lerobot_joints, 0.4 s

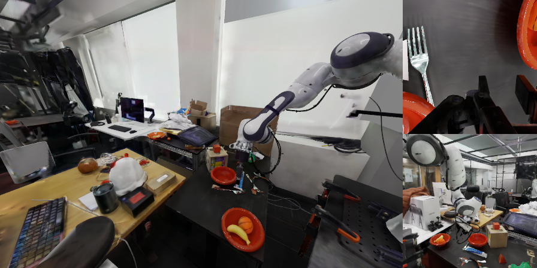R joints -36 54 35 -114 -8 145 -31, 521 81 126, -22 42 -88, -41 78 47, 34. Camera 250 592 616, 70 -62 -37, -66 -75 1
{"j1.pos": -36.5, "j2.pos": 54.0, "j3.pos": 34.6, "j4.pos": -113.7, "j5.pos": -8.4, "j6.pos": 144.7, "j7.pos": -31.2, "grip.pos": 38}

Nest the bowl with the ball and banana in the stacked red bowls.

{"j1.pos": -32.0, "j2.pos": 53.0, "j3.pos": 34.2, "j4.pos": -116.4, "j5.pos": -12.3, "j6.pos": 144.3, "j7.pos": -33.7, "grip.pos": 38}
